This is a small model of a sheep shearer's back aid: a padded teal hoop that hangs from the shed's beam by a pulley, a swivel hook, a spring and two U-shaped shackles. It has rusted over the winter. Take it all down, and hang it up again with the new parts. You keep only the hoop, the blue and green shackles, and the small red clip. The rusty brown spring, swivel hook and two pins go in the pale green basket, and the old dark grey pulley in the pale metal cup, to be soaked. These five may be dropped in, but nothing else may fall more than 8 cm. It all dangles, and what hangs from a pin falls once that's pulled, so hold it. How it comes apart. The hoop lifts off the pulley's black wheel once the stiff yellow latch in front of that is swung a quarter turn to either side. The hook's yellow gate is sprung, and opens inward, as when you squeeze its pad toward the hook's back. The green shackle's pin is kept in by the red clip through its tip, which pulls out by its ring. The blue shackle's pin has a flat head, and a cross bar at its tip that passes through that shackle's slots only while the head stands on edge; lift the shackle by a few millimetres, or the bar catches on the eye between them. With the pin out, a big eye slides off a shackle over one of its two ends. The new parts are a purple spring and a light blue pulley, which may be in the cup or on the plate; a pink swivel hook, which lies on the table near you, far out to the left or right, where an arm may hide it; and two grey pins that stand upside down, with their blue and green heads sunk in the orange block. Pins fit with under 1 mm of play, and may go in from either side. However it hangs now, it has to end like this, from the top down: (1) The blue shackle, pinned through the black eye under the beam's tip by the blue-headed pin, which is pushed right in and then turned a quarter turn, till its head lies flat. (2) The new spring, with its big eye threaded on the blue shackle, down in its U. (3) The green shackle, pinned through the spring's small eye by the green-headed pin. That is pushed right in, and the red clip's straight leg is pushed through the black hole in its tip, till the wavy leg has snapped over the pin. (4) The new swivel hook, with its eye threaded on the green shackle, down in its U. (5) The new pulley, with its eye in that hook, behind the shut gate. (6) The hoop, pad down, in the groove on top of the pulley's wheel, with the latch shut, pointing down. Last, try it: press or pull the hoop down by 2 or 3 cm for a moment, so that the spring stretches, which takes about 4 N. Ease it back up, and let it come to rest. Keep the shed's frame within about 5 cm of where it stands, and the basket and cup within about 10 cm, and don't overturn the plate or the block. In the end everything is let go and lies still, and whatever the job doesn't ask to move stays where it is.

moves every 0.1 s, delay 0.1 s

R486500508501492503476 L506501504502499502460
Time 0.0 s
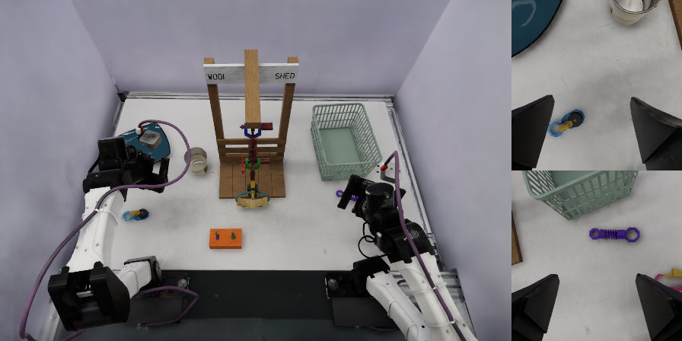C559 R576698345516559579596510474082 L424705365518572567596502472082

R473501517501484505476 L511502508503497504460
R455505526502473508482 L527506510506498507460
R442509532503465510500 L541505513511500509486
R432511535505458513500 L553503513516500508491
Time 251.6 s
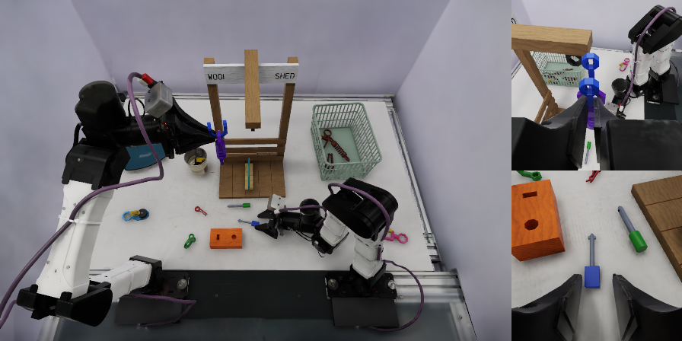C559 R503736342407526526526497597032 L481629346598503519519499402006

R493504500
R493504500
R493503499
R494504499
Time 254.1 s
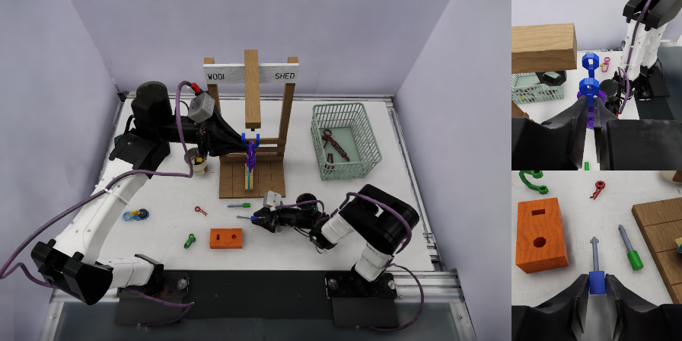C559 R499724344406524523520488597017 L497641348600503495495499400006

R509431515531488497490 L503503500
R512430514534489495490 L503503500
R517431513536492493490 L503503500
R521431512537494493490 L502502500
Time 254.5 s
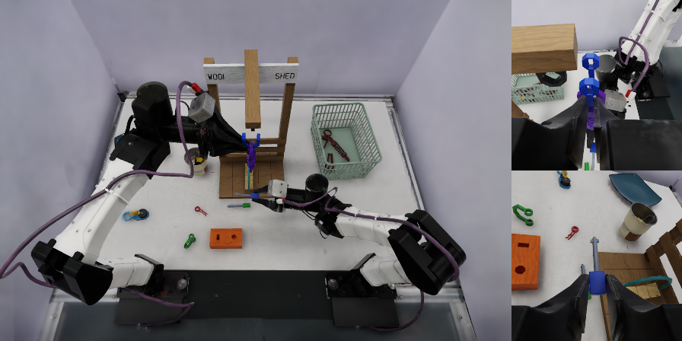C559 R501697350403513523515455588017 L498641348600503495495499400006

R526432509538497492490
R530433508538499491490
R532433502539500490490
R534432497540501489490
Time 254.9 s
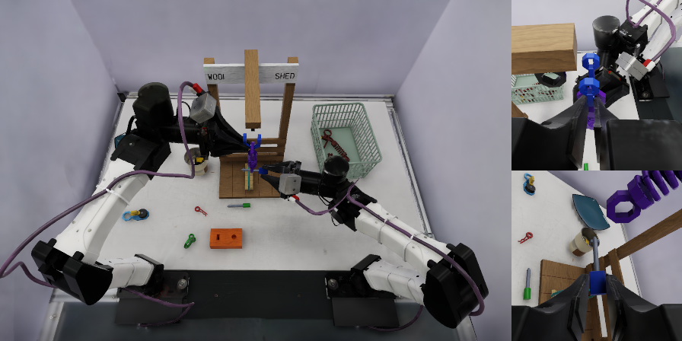C559 R508672353404506527513424564017 L498641348600502495495499400006

R535432489540502489490
R536433483539503488490
R532440479536503489490
R528447478532503489490
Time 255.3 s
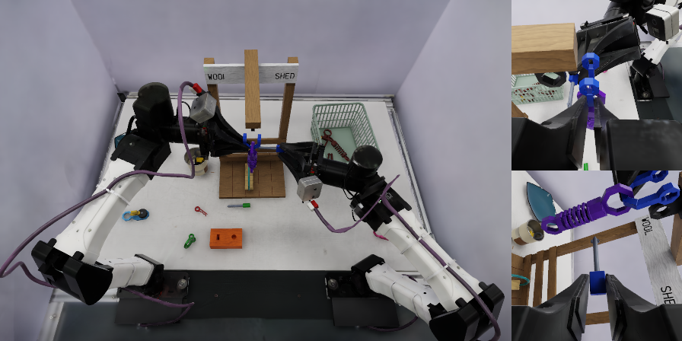C559 R518647349405498532511404527017 L498642348600503495495499400006

R519462481526502490490
R512471484520502491490
R504485489513502492490
R498492492509502494490
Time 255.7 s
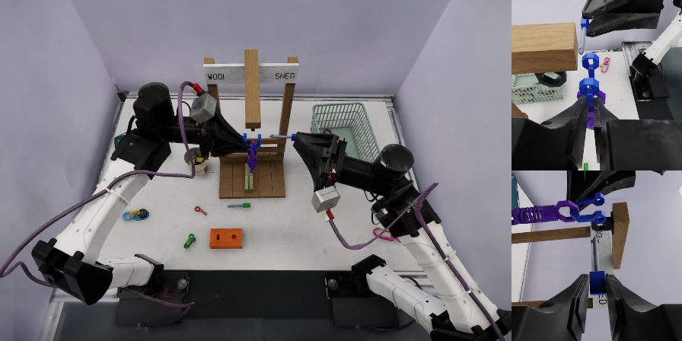C559 R522633344406496533505400502017 L498642348600503495495499400006

R495499495505501496490
R493503499503501497490
R496502502502502497490
R497501501502502498490
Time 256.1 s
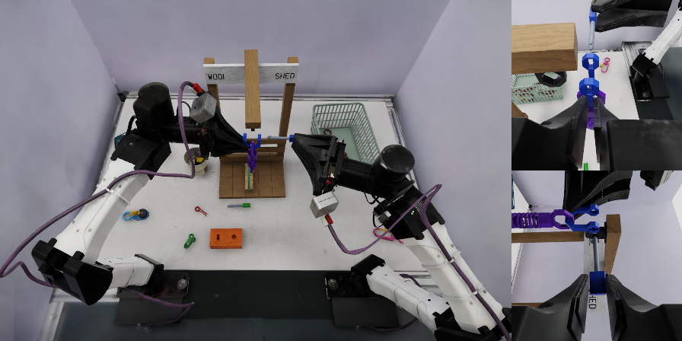C559 R520632341405496531504400498017 L498642348600503495495499400006

R500500501502502498490
R501500501501503499490
R502500501
R502500501
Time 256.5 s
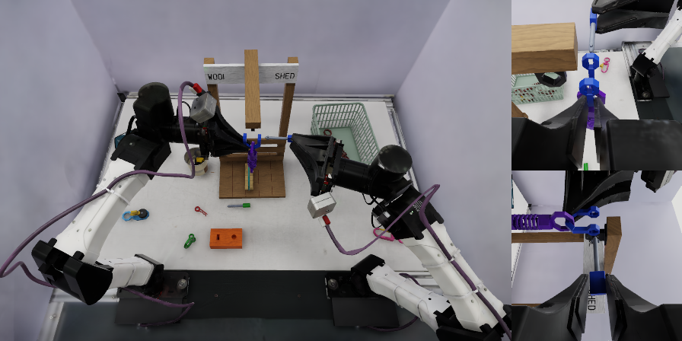C559 R519632342405496532503400498017 L498642348600503495495499400006

R502500501
R502500501
R502500500
hold
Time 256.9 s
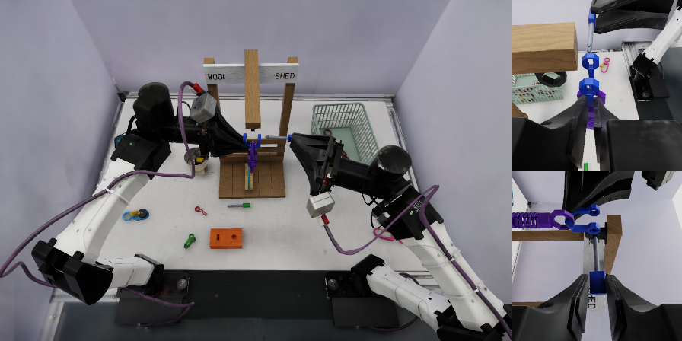C559 R520633342406497533503400498017 L498642348600503495495499400006

hold
hold
hold
hold
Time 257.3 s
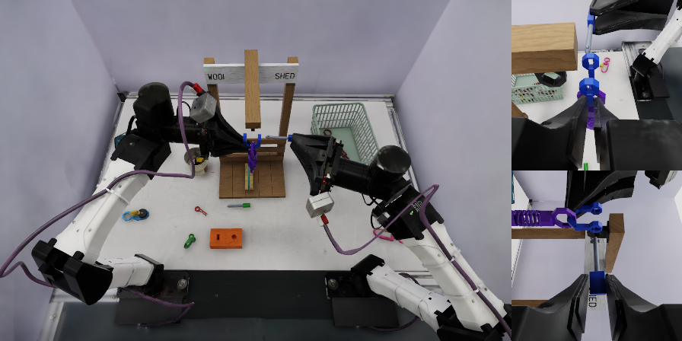C559 R520633342406498534502400498017 L498642348600503495495499400006

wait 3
R499499499500498502490
R497499499501497503490
R496499498501496505490
R494501499500495506490
R494507500498496505490
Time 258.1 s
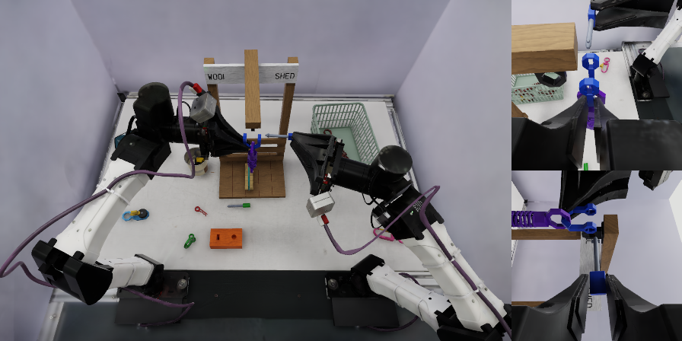C559 R519631342406494532505400495017 L498642348600503495495499400006

R495511501497496503490
R496509500498497502490
R497508500498498501490
R498508500498498501490
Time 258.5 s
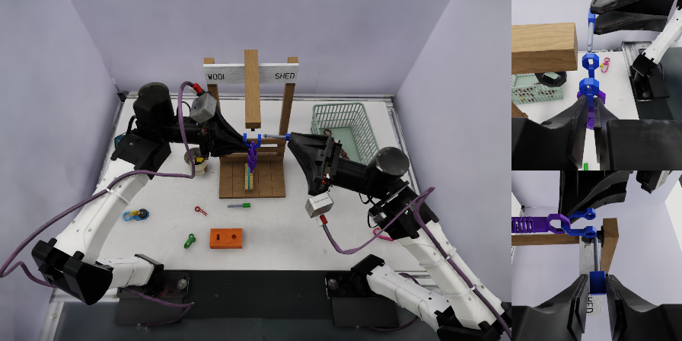C559 R518632342405492531507400495017 L498642348600503495495499400006

R498508501497498500490
R499508502497499500490
R498509500497498500490
R498508501
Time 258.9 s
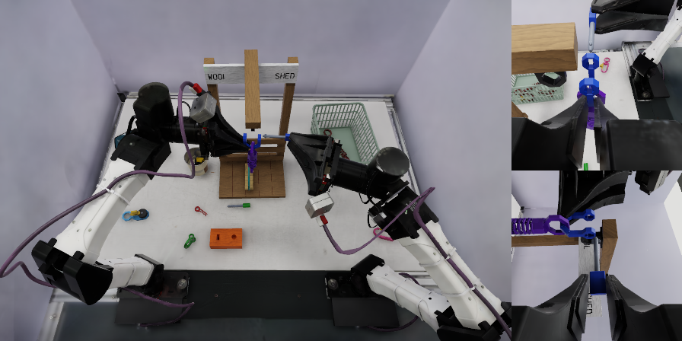C559 R518632342405492530507400496017 L498642348600503495495499400006

R499507501
hold
hold
R501500502
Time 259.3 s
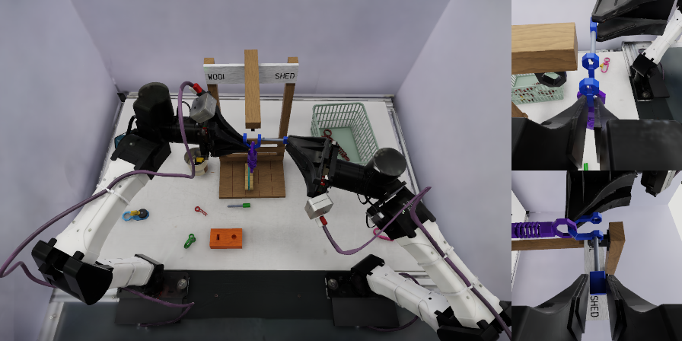C559 R518634342404493528507400498017 L498642348600503495495499400006

R501500502
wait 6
R499500501
hold
R498500501
R497499500
R496499499
R495498498
R495497499
R494497498
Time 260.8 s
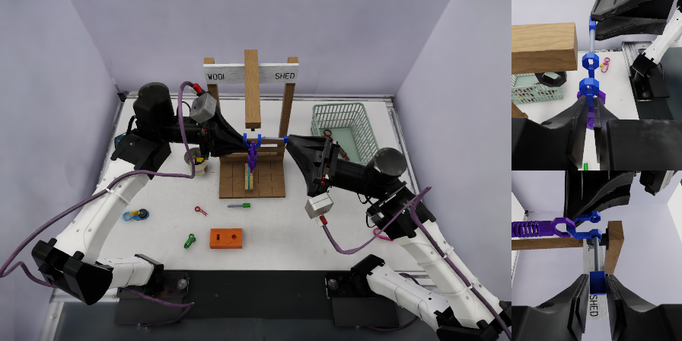C559 R518634342404493529507400498017 L498642348600503495495499400006

R495497499
R497496499
R498496498
R498496498
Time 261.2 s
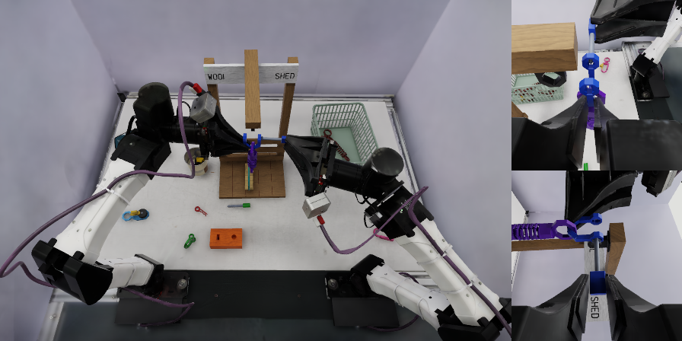C559 R517634342405493529507400498017 L498642348600503495495499400006

R498496498
R498496498
R499496498
R499496498
R500496499
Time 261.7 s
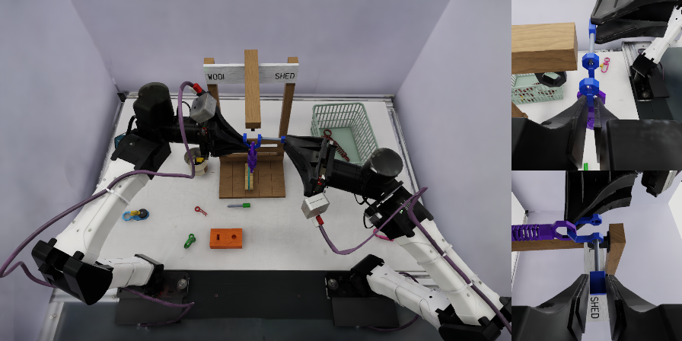C559 R516634342405493529507400498016 L498642348600503495495499400006

R500497499
R500496499
R500496498
R500497499
R500496498
R500497499
R500498499
hold
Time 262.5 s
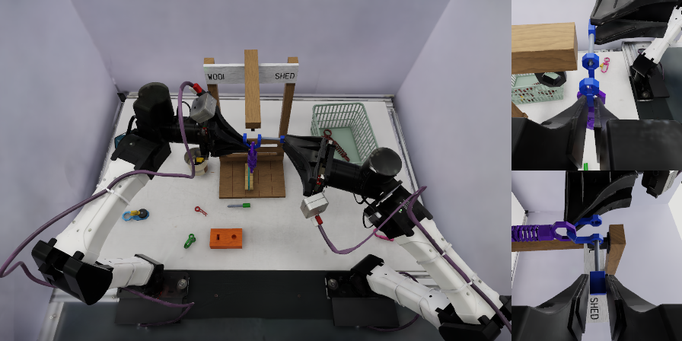C559 R516634342405493529507400498016 L498642348600503495495499400006

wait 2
R500500502 L500500502
R500500503 L500500504
R500499506 L501500507
R501498509501500500490 L501500511
R502497512502500499490 L500499514
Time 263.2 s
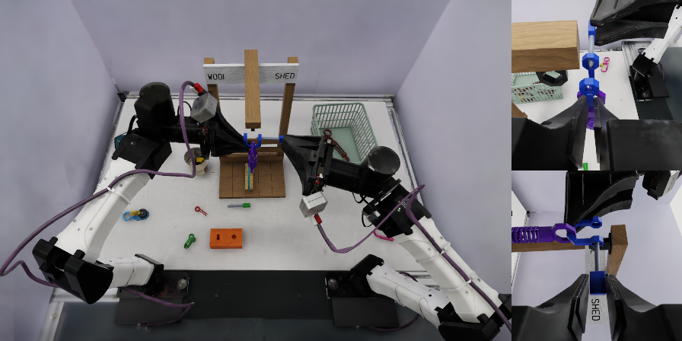C559 R515635343404494529506400499016 L498643349600503495495497400006

R504495514 L500496516
R505492513504501500490 L500492515503500499495
R505490512505500501490 L499490513504501498495
R505490510505501501490 L498490511505501498495
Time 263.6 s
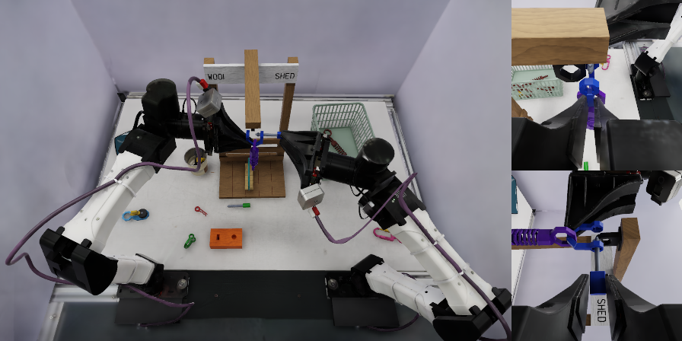C559 R515637348404497529503400501016 L499645354600504496496494400006

R505490509504500501490 L498490509505501498495
R505489506505501501490 L498489508505501498495
R505488505505501502490 L498488506505501498495
R505489503505501502490 L498488504505501498495
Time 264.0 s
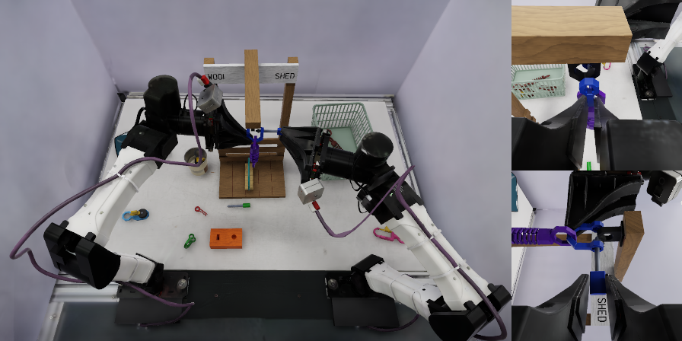C559 R515637350404498528503400501016 L500645356600504495495494400006

R504489502504501502490 L498489503505501498495
R504490502504501502490 L498489503505500498495
R504489502504501502490 L497489502505500498495
R505490502504501502490 L497489502505500498495
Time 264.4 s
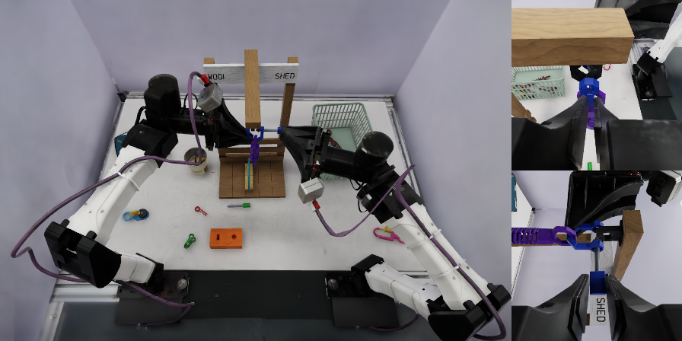C559 R515637350404497528503400500016 L500645356600504495495494400006

R504491501503501502490 L498491502504500498495
R503493501503501501490 L498493502503500499495
R502497500 L500497501
R501498500
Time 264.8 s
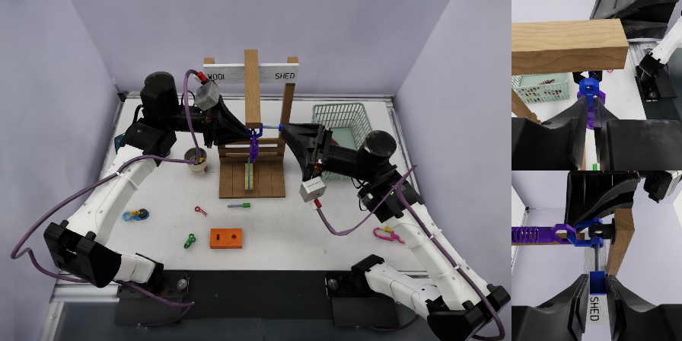C559 R516634351404495528505400497016 L499642357600502495495498400006

R501501500
L500502500
L500502500
L500502500
L500502500
L500502500
L500502500
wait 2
R499501500
R498501501499501500490
R494500501
R491500502
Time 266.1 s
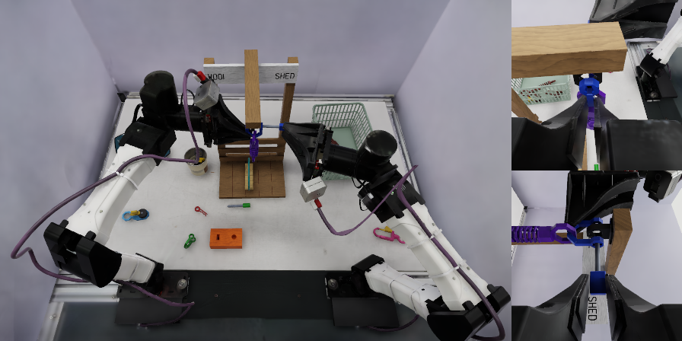C559 R516634351404495528504400496016 L499642357600502495495499400006

R488500502
R485499503
R483499504
R482499504
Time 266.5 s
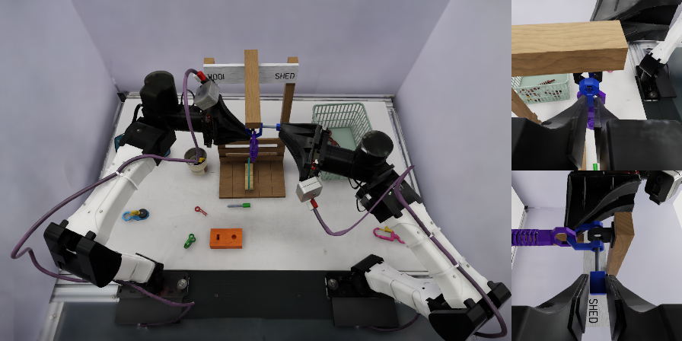C559 R513634351404495529504400497016 L499642357600503495495498400006

R483499503
R484499503
R486498503
R487499503
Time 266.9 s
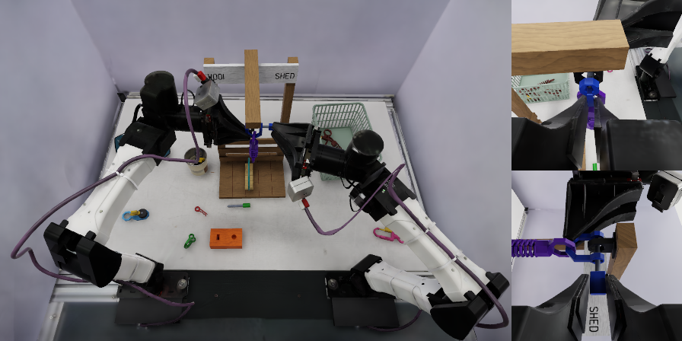C559 R509634351404496529504400497016 L499642357600503495495498400006

R489499502
R491499502
R492498502
R493499502
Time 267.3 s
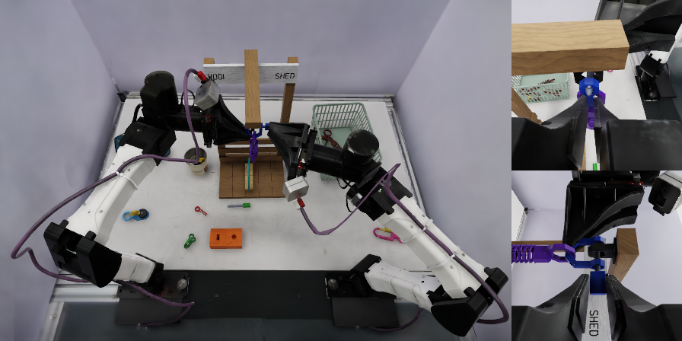C559 R508635351405496529504400497016 L499642357600503495495498400006

R493499502
R494499502
R494499501
R495498501
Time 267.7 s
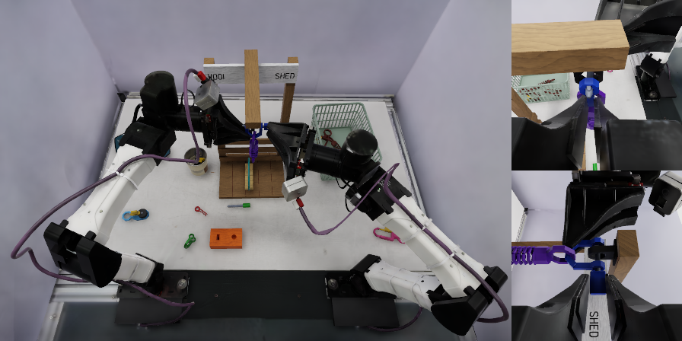C559 R507635351404496529504400497016 L499642357600503495496498400006

R498499501
hold
hold
hold
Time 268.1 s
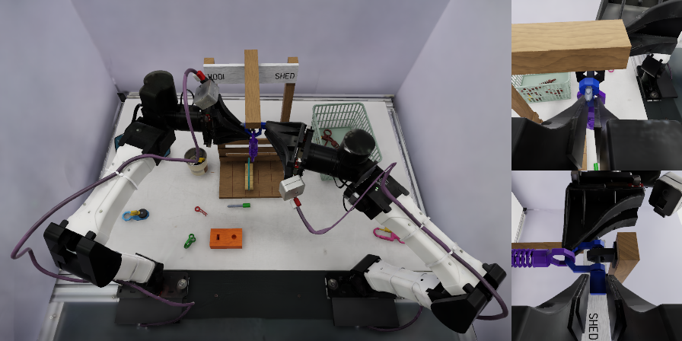C559 R506634351405495530504400497016 L499642357600503496496498400006

hold
R500503499491499500490
R499508499483499499490
R499507498471498500490
R500508497463498500490
R500507496456498500490
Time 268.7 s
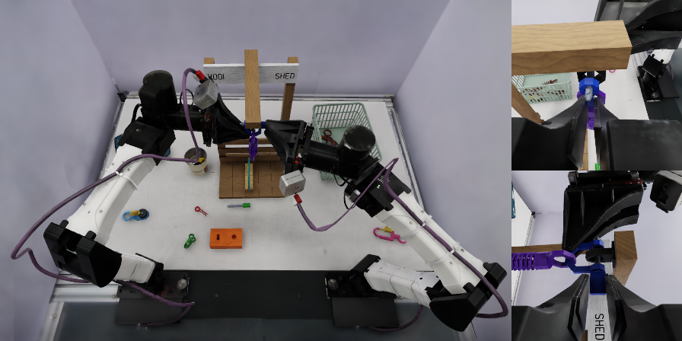C559 R506633352405500530505401513016 L498642358600502496496499400006

R500506494452497501490 L501501498
R501506494449496501490 L501501498
R501506494447496502490 L501502498
R501506494447496502490 L501502498
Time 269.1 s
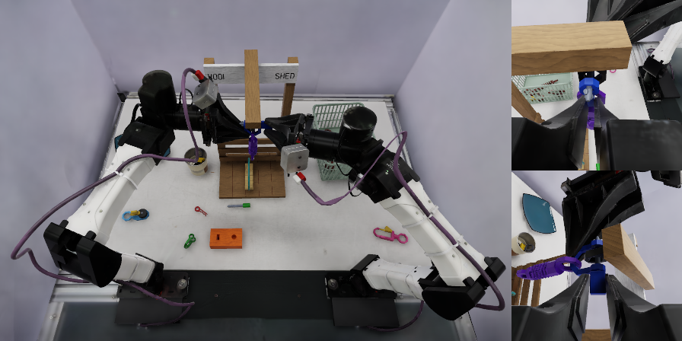C559 R506631353405511528506415552016 L498642358600502496496499400006

R501505493447496502490 L501502498
R501504494447496502490 L501502498
R502503494448496503490 L501502498
R501503495451496503490 L501502498
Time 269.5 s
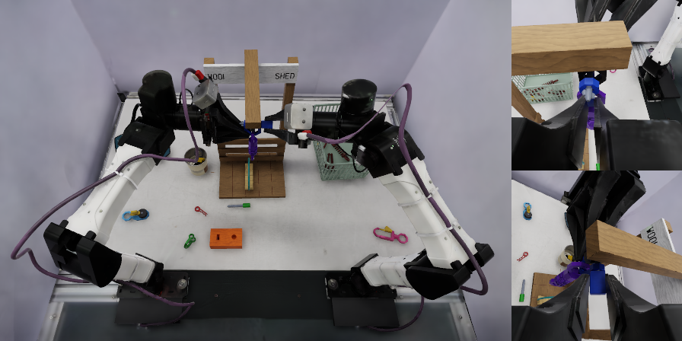C559 R506630355404520521507448585016 L498642358600502497497499400006

R501502495455496503490 L501502498
R501502495462497503490 L501502498
R501501496468497503490 L501501498
R501500496476497502490 L501501498
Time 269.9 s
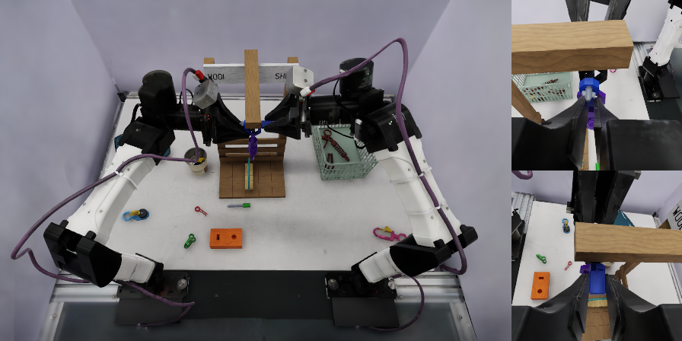C559 R506629357404524513508481598016 L498642358600503497497498400006

R501499496482497502490
R501500495488497502490
R501500495492497502490
R501500495494497502490
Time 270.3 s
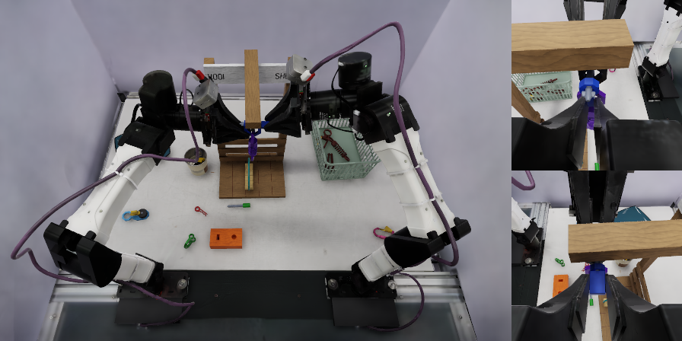C559 R506630357404525510509493599016 L498642358600503497497498400006

R501500495495497502490
R501499496496497502490
R500500496497497501490
R499500496498497501490
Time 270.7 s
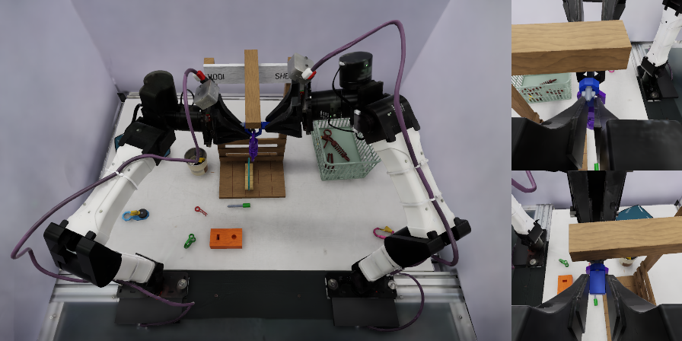C559 R507630357403524509509496600016 L499642357600503496496498400006

R499499497
R499500497
R499499497
R499499497
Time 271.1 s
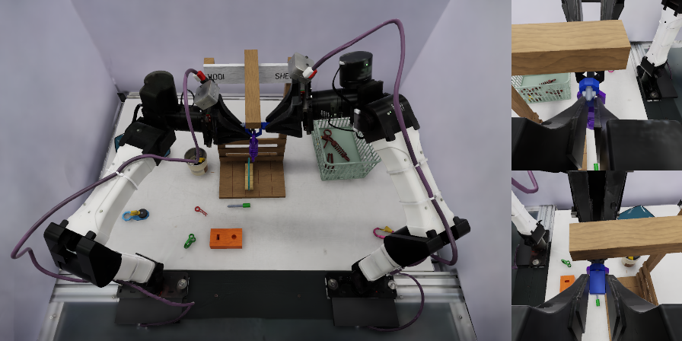C559 R507630357403524508508497600016 L499642357600503496496498400006

R499499497
R499499497
R499499498
R500499498
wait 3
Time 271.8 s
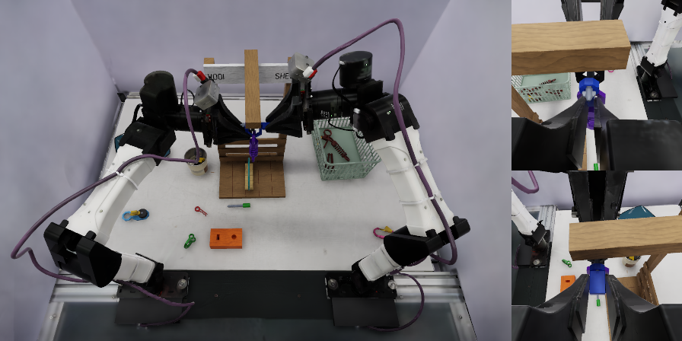C559 R507630357403524508507498600016 L499642357600503496496498400006

R500500499 L499501501
R500501499 L499502501
R500502499 L499502501
R500502499 L499502501
R500502499 L499502501
L499502501
L499502501
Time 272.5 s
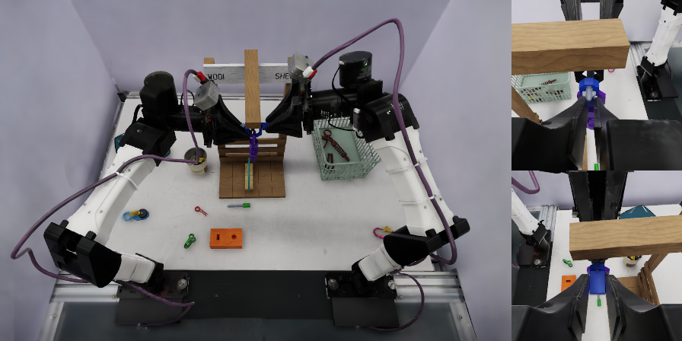C559 R507630357403524507507498600016 L499642357600502496496499400006

L499502501
hold
hold
R501498499
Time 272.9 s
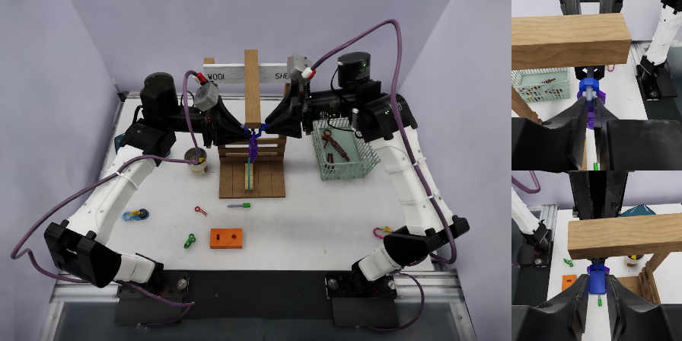C559 R506631357403524507507499600016 L498643357600503495496498400006

R502498499
R502498499
R502499499
R502498499
R501498499
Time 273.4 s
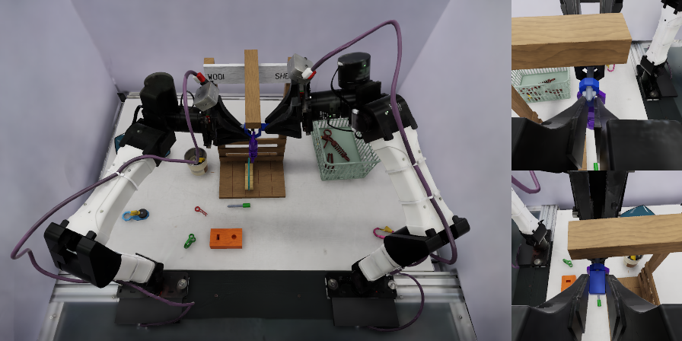C559 R506631357403524507507498600016 L498643357600503495496498400006

R501498499
R501499499
R501499499501500500514 L500499501501500500519
R501499499501500500514 L500499501501500500519
R501499498501500500513 L500499500501500500517
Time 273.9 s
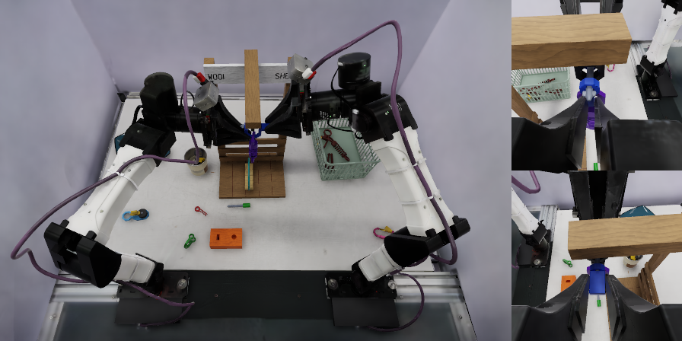C559 R507629357403522507506496600028 L498644357600503495496497400022

R501504500 L500497500
R504510503496501497500 L496497501
R506512505495501497500 L493497501502500499500
R512513504492502496500 L487501501499499500500
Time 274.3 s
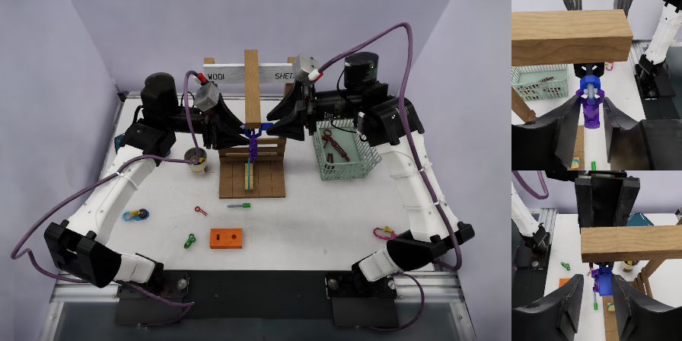C559 R507627355402521507505494600029 L498644357600503495495497400023

R517513505490504496500 L482505501496498502500
R524516506485508494500 L476516500491493505500
R527518505481511494500 L473525497487490507500
R530523503475516493500 L473538492481486511500
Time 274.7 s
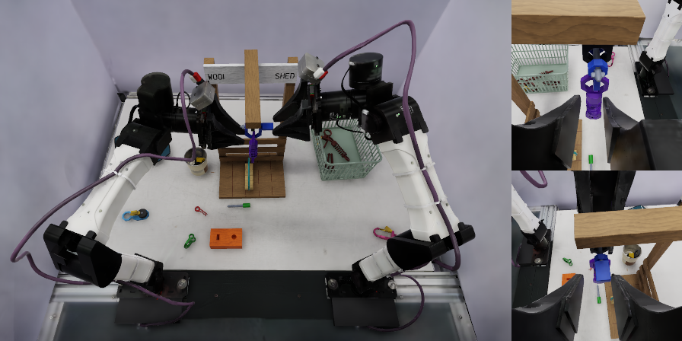C559 R513630357403524510510500599029 L493647358600506499500490401023

R531528502470521492500 L474549491477482515500
R532538501463526490500 L476565489472478520500
R531547502458531488500 L476577487468476525500
R532555505455535488500 L473586482467475530500
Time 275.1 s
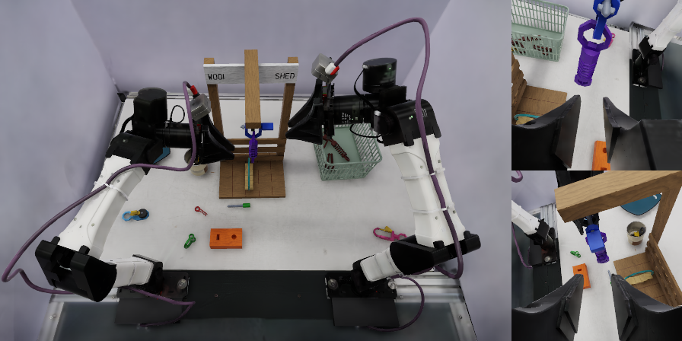C559 R521635356407532520528521594029 L487662353597523512519468407023

R533559507454538487500 L471587479468475533500
R536560507455540487500 L468587473471477536500
R538558506456541488500 L464586469472478537500
R540560505458542488500 L457582467475479540500
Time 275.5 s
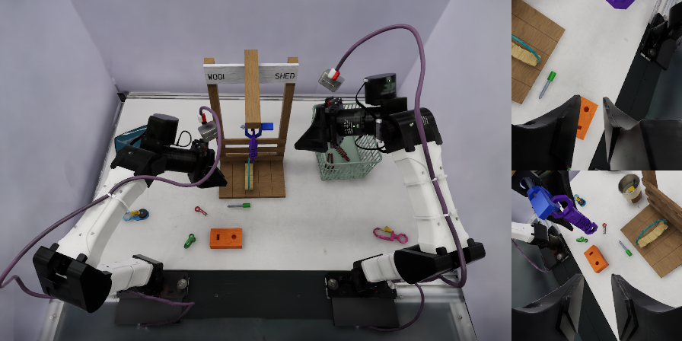C559 R529649358420550532557548567029 L479687346580557518549454426023

R542561503459544487500 L452579466478481542500
R543561502461545486500 L448573465481483544500
R545561501463545486500 L445568464483485545500
R548562499465546485500 L445560466486488543500
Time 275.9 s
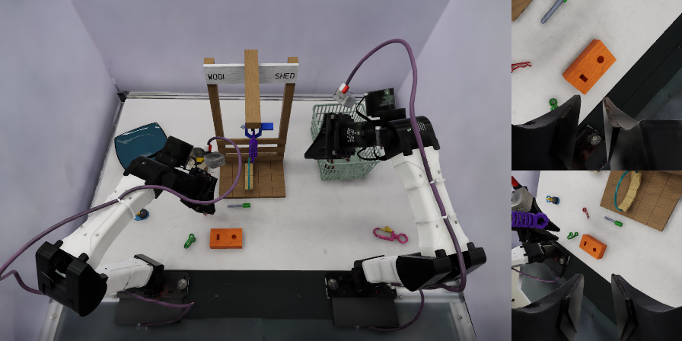C559 R539664358439569538579557524029 L467709334549586511574465443023

R551563498466547484500 L446554468488490541500
R553563495469548483500 L452545473491492536500
R554562493470549482500 L457536477493494532500
R557562490472549481500 L466524483496495525500
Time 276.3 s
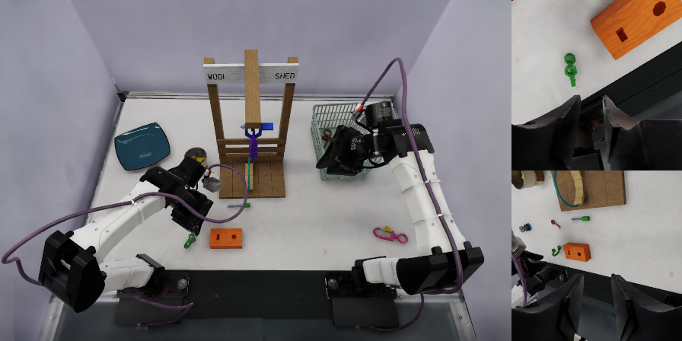C559 R551680358463586536585546476029 L454722325516599502585488449023

R559561489474550480500 L473516488498496519500
R562561486477550478500 L481510493499496513500
R563559483478550477500 L487507495499497508500
R564556482482550475500 L491505496499497506500
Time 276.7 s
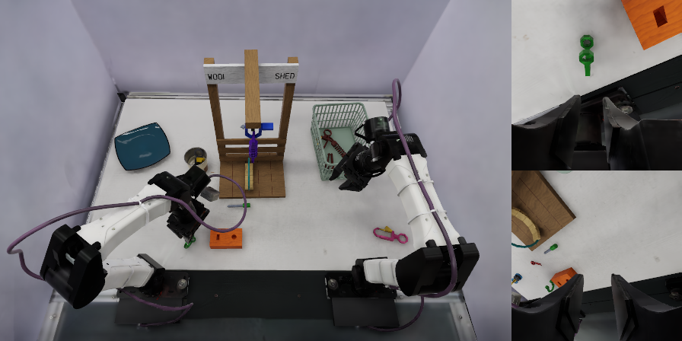C559 R564697354490596524571524434029 L449725323503600501587498450023

R566553482485551473500 L493505496499498504500
R567552480488551471500 L493504495498498504500
R569549477490550470500 L494505495498498504500
R569546474492549468500 L495504496498498503500
